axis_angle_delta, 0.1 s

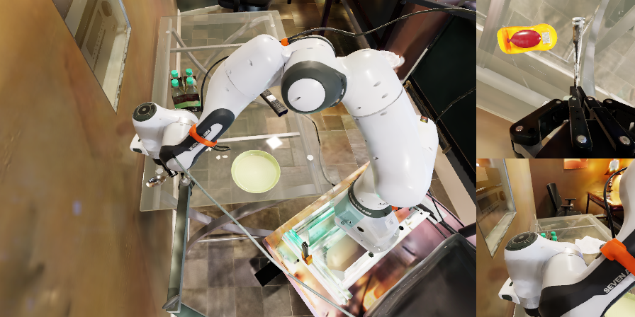R 492 468 21, 1 0 -100, -100 -1 -1, 5. Camera -49 527 898, 44 -29 -85, -56 -83 0

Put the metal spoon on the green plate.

position: -0.3 -0.1 3.0; rotation: -0.34 0.87 -0.36 0.6; gripper: 0.0
